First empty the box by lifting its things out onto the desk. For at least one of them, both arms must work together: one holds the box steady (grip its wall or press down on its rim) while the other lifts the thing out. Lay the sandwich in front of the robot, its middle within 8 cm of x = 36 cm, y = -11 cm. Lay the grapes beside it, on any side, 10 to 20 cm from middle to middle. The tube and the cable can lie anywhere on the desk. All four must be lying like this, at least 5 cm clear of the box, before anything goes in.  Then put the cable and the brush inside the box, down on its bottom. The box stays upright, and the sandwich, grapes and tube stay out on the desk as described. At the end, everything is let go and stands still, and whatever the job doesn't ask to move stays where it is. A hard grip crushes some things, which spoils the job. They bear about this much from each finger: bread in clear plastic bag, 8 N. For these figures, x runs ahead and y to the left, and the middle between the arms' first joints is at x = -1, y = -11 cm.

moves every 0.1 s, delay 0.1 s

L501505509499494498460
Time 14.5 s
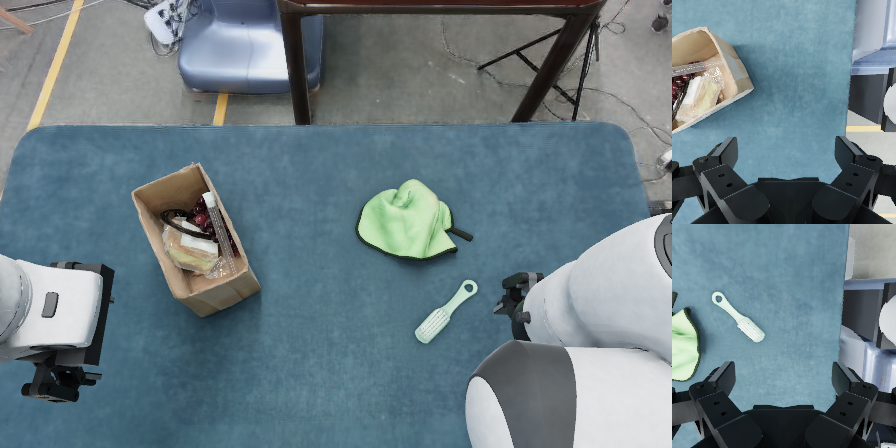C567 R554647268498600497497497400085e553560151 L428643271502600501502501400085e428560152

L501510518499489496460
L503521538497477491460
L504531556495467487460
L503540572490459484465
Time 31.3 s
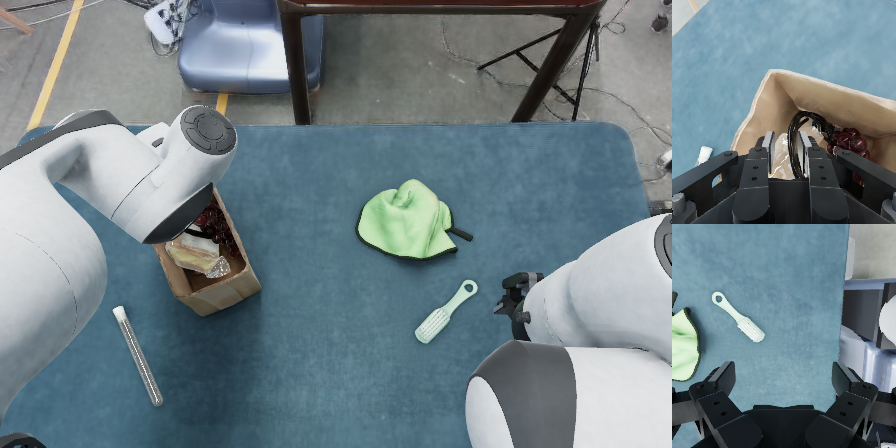C567 R554647268498600497497497400085e553560151 L422690333452587507560527575022e440566233

L497522506
L498511505
L498504504
L498500503
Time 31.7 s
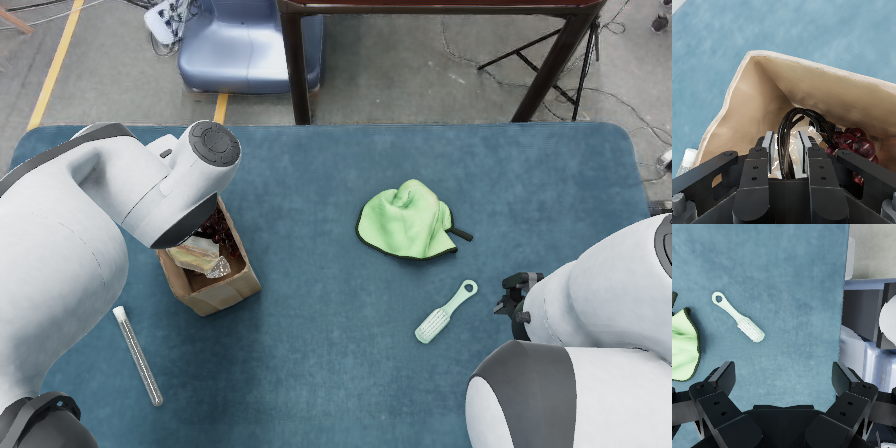C567 R554647268498600497497497400085e553560151 L422696334452587506560528575022e441569237

L498499502
L499499502
hold
hold
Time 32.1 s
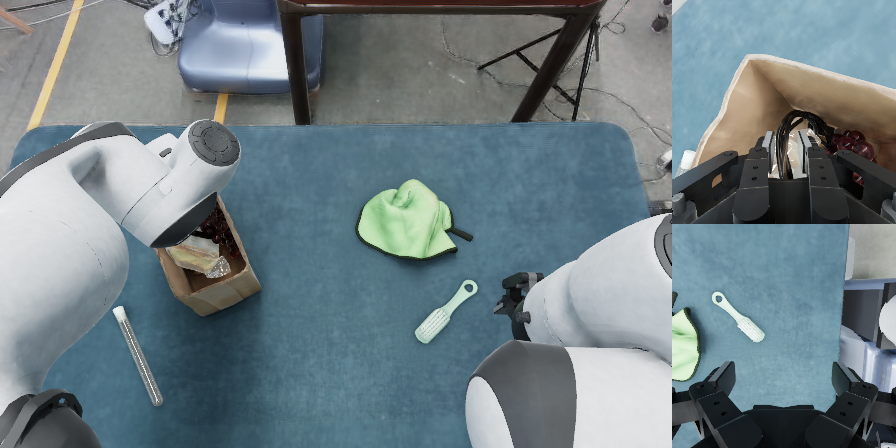C567 R554647268498600497497497400085e553560151 L421696335452587507560527575022e441570237

hold
hold
L500500499500500501478
L500500499500500501478
L500500499500500500482
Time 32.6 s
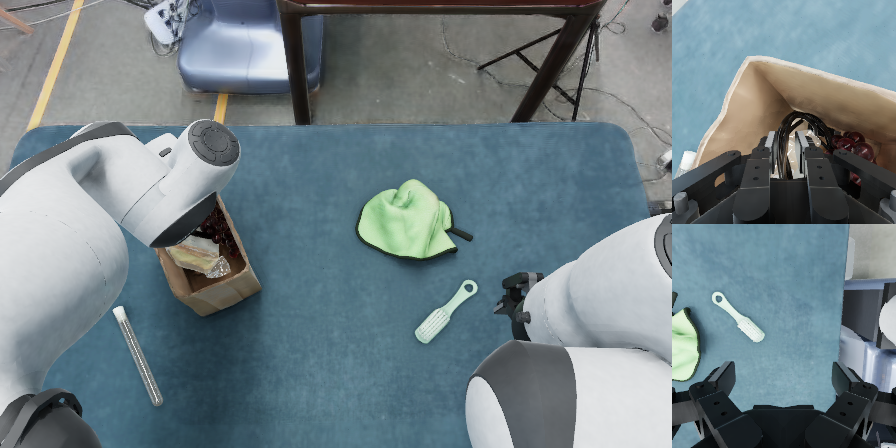C567 R554647268498600497497497400085e553560151 L421696335451587507560527575014e441570237

L501500499500500500490
L502500499500500500490
L502500499500500500490
hold
hold
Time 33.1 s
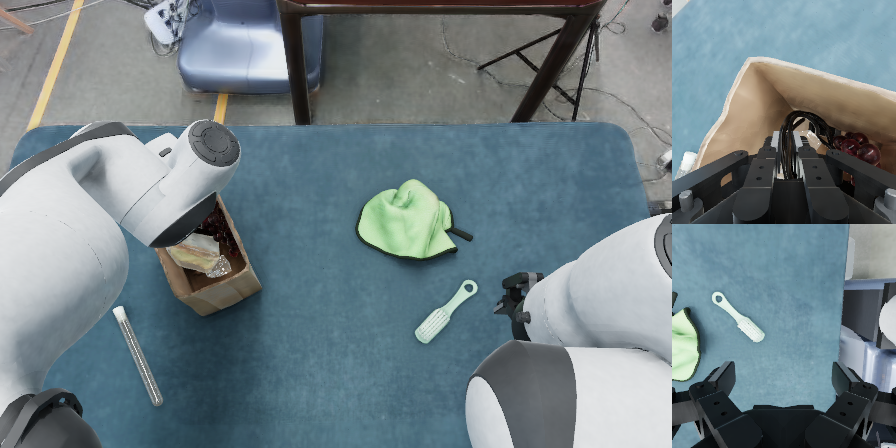C567 R554647268498600497497497400085e553560151 L421696335451587507560527575010e441570237

hold
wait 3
L497494499497500502490
L494487499494500504490
L492479499490500508490
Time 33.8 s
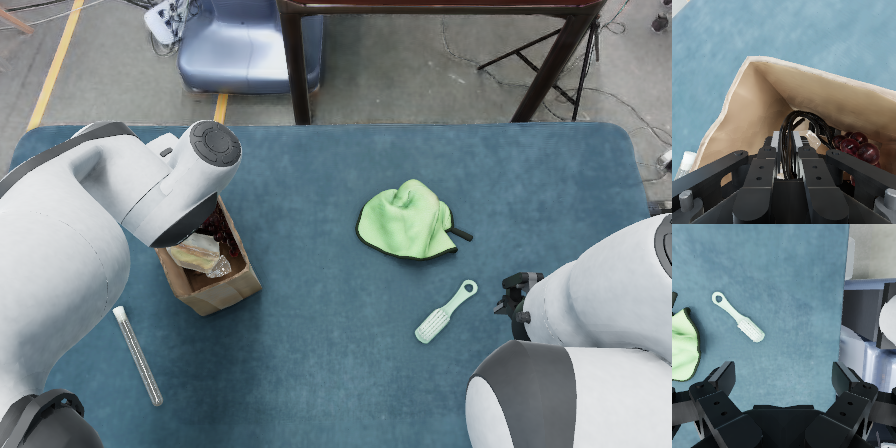C567 R554647268498600497497497400085e553560151 L421696335451587507560528575010e442570237

L491472500486500511490
L494466501483500512490
L496464502481500513490
L498455501484500509490
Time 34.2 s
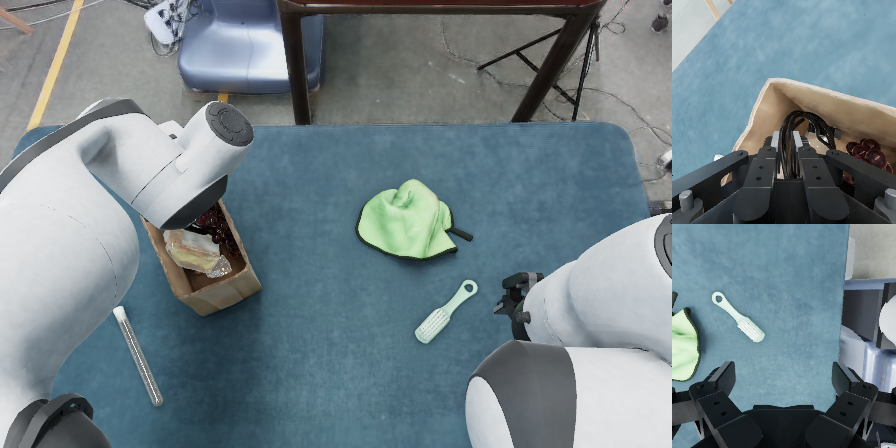C567 R554647268498600497497497400085e553560151 L418686334440580497555544571010e443570237

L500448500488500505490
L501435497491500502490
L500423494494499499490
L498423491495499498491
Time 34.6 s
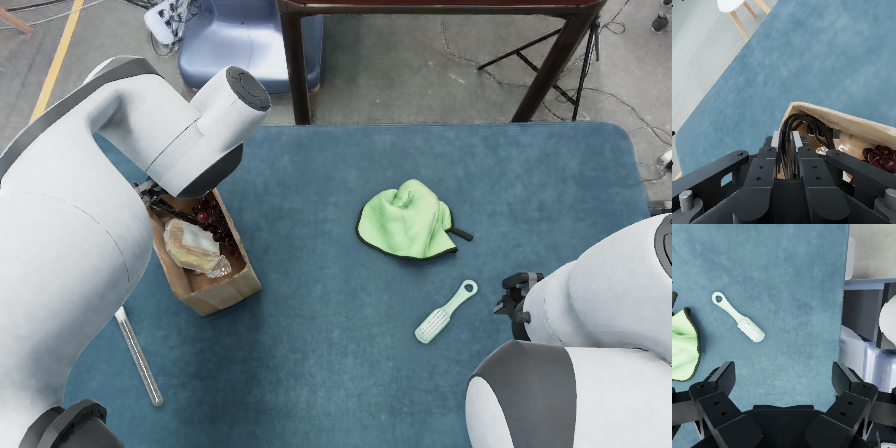C567 R554647268498600497497497400085e553560151 L418674336434575491551553568005e444570236

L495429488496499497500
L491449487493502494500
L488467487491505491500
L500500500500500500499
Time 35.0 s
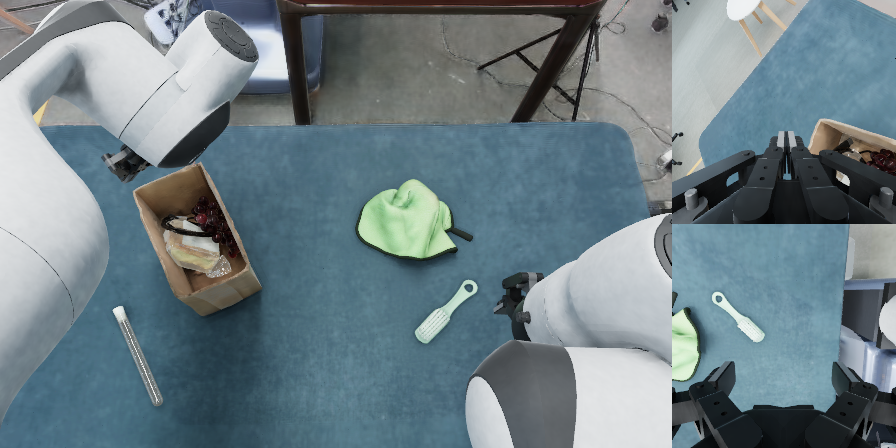C567 R554647268498600497497497400085e553560151 L417654336435575491552553567001e442565230

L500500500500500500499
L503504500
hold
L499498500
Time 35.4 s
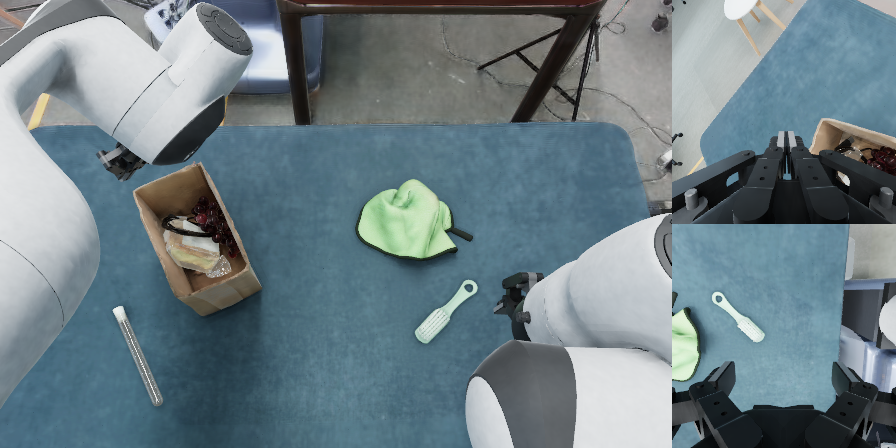C567 R554647268498600497497497400085e553560151 L418654336435576491553553566001e442564230

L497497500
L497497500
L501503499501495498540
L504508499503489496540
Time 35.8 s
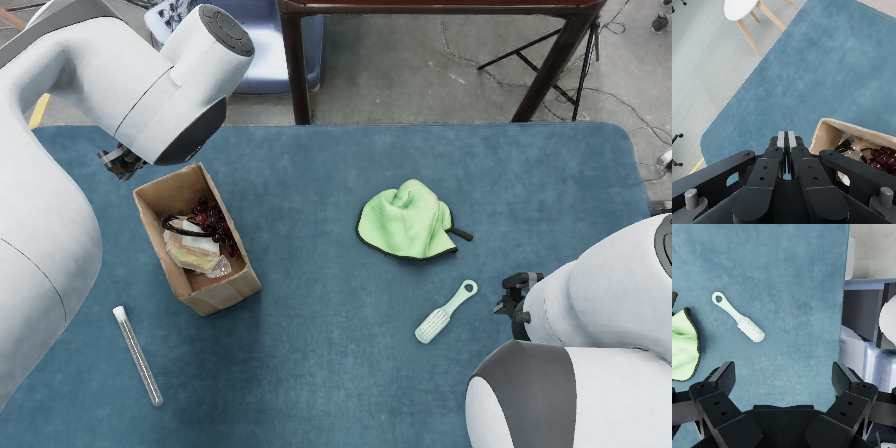C567 R554647268498600497497497400085e553560151 L417654336435576491553553566005e442565230

L512520497506476493540
L519531496507465490531
L525541496506456490521
L527546497504450492512
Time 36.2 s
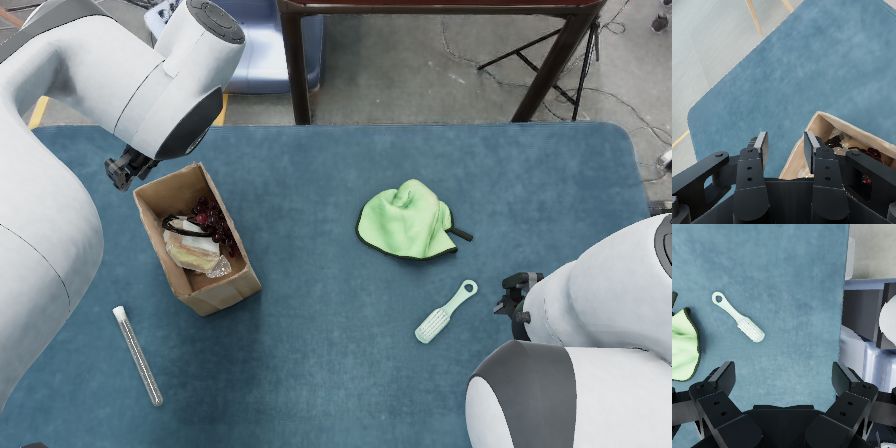C567 R554647268498600497497497400085e553560151 L421659334445581482536543583042e442568234

L526543499502453495500
L524538501500458497500
L519528503499468498500
L515518503498476498500
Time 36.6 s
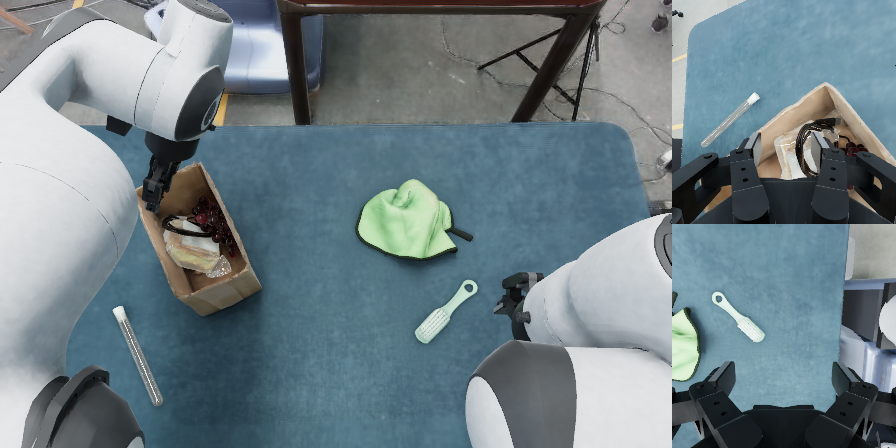C567 R554647268498600497497497400085e553560151 L427672333460584464500539592045e444575243

L511509502498485498500
L508502501498491498500
L507499500498495498500
L506498499498496498500
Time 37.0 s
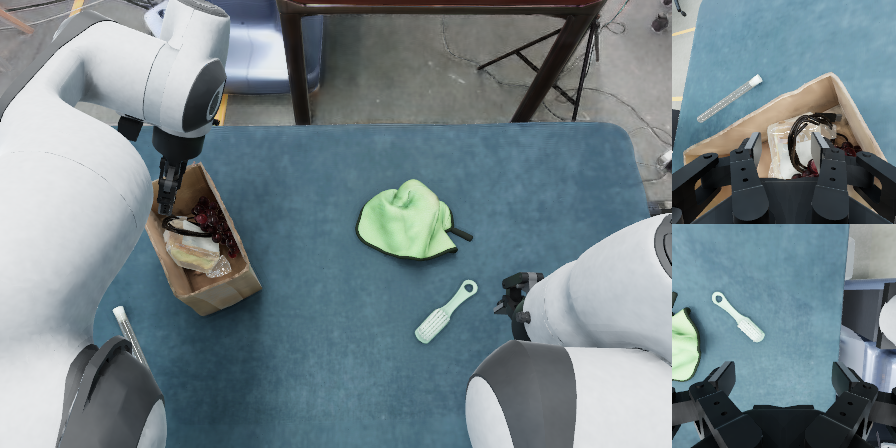C567 R554647268498600497497497400085e553560151 L428674334463584461490539592045e445579247

L506499498498497498500
L506500498498497498500
L504501499498498498500
L503502500
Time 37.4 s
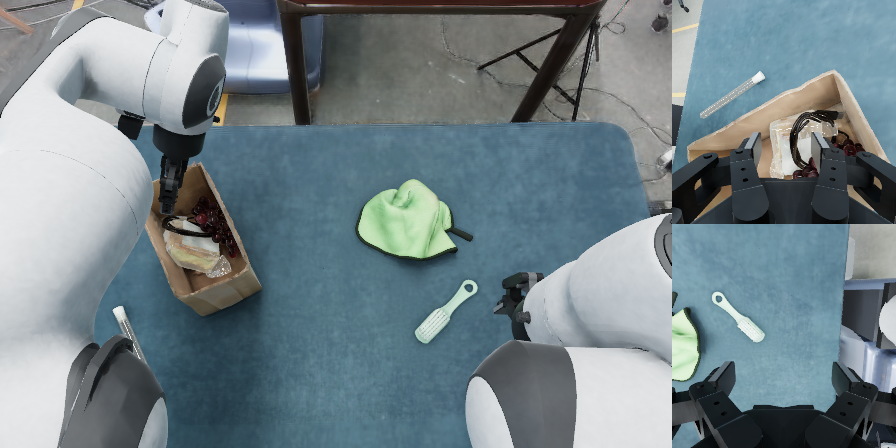C567 R554647268498600497497497400085e553560151 L429673333465584459489540591045e445580247

hold
hold
hold
hold
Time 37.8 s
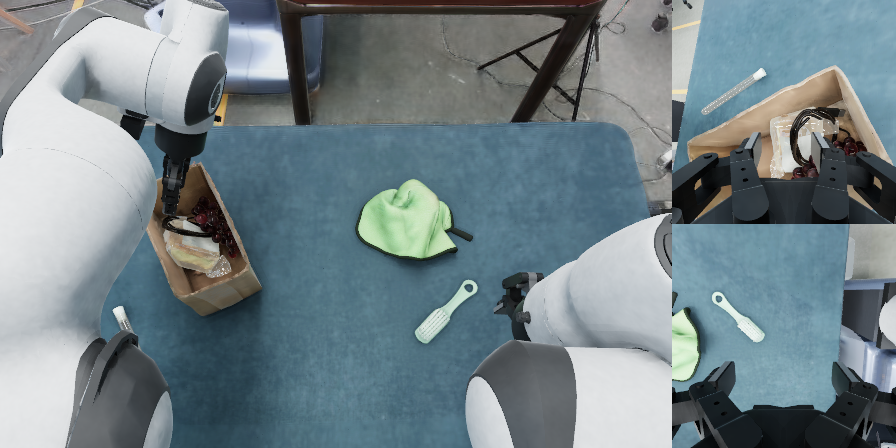C567 R554647268498600497497497400085e553560151 L430674333466584458488541591045e445581248

L499498499
hold
hold
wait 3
L503508493501496499477
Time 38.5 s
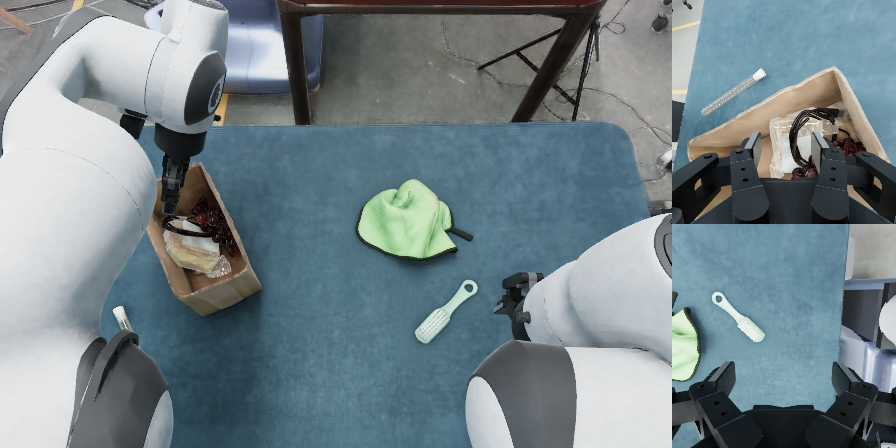C567 R554647268498600497497497400085e553560151 L429674334466584458488541591045e445581248

L505517488503492499477
L508532482504486498481
L510544477506482498492
L508547481505486499500
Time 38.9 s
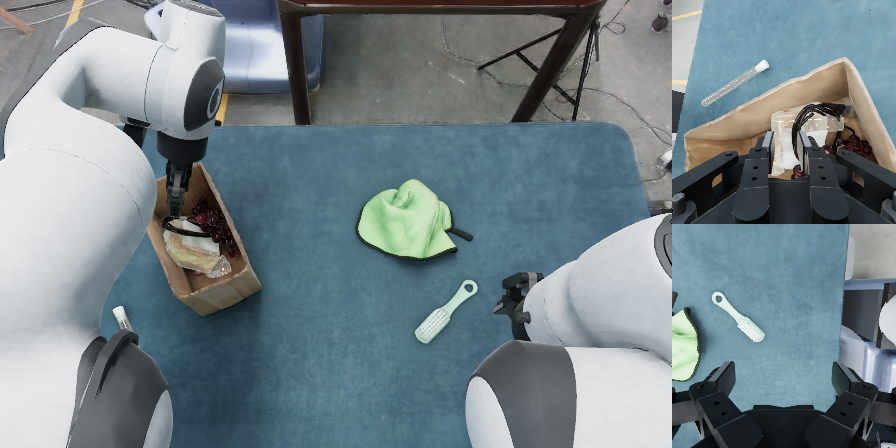C567 R554647268498600497497497400085e553560151 L431680331472585456481540590022e445581248

L505546485504491500500
L503536492504495500500e510503500
L503530497504497501500e512505501
L503524500504498501500
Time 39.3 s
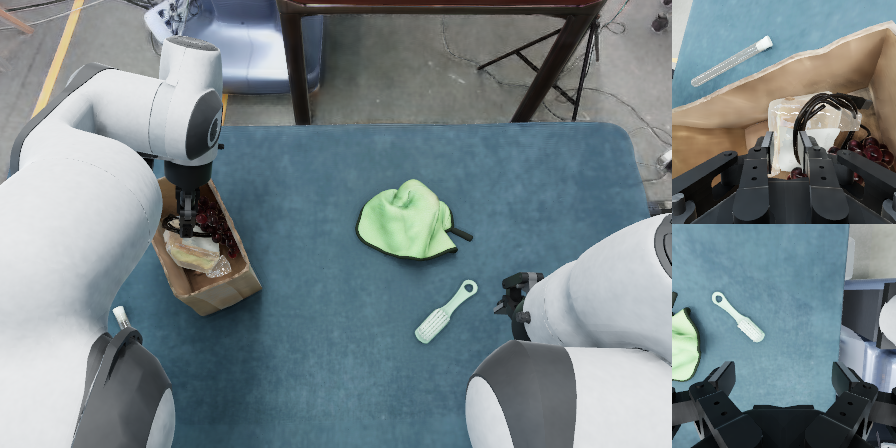C567 R554647268498600497497497400085e553560151 L432691327476586455475539588023e446581248

L503521501503499501500
L502516501
L501513501
L500511501
